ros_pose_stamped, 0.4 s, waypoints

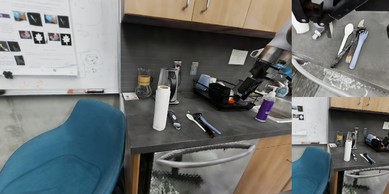R 368 -97 183, 25 14 -96, 6 -99 -12, 88. Camera 185 511 370, 76 -53 -38, -55 -83 7
pose: {position: {x: 0.3684, y: -0.0970, z: 0.1827}, orientation: {x: -0.989, y: -0.024, z: -0.128, w: 0.066}}
gripper: {position: 0.0883}

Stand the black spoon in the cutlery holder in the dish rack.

pose: {position: {x: 0.4109, y: -0.0267, z: 0.0853}, orientation: {x: -0.968, y: 0.191, z: -0.108, w: -0.122}}
